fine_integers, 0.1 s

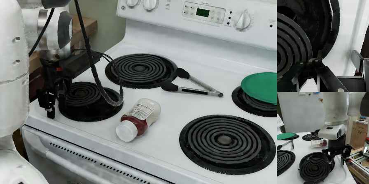R 481 97 13, -10 2 -100, -97 23 10, 55. Camera -429 -316 687, 83 16 -53, 19 -98 0
48147,9748,1350,19101,-24110,-1179,5484

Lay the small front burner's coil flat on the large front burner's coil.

49062,9411,1538,19007,-24071,-1272,5512
